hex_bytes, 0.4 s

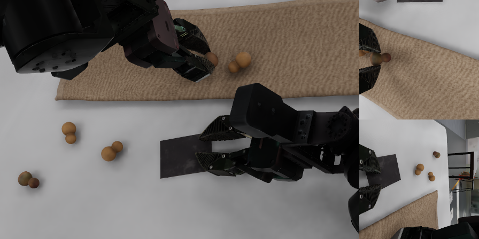R -257 700 290, -87 41 27, 29 -1 96, 20. L -239 675 419, 25 95 16, -19 -11 97, 23. Camera 710, -36 84 41, 92 39 0

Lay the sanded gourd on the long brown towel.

800800800800800800CCF8027FD80C7E07F48027AA
